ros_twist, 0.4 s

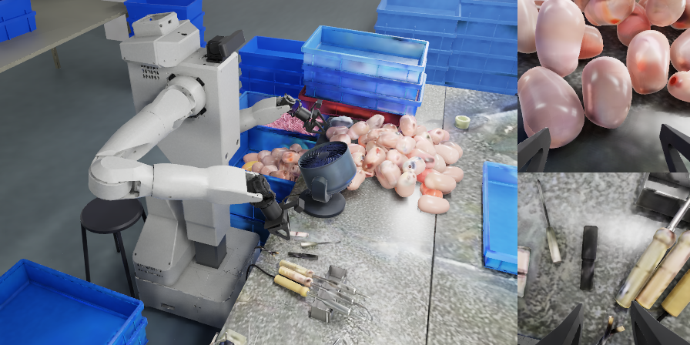R 496 -389 128, 48 13 -87, 25 -97 0, 38. L 430 414 96, 86 9 -50, 12 -99 2, 88. Camera 805 -1510 1166, -28 78 -56, 94 34 0

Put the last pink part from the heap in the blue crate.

right_twist: {linear: {x: 0.000, y: 0.000, z: 0.000}, angular: {x: 0.00, y: 0.00, z: 0.00}}
right_gripper: {position: 0.039}
left_twist: {linear: {x: 0.033, y: -0.010, z: 0.008}, angular: {x: 0.00, y: -0.01, z: 0.00}}
left_gripper: {position: 0.090}
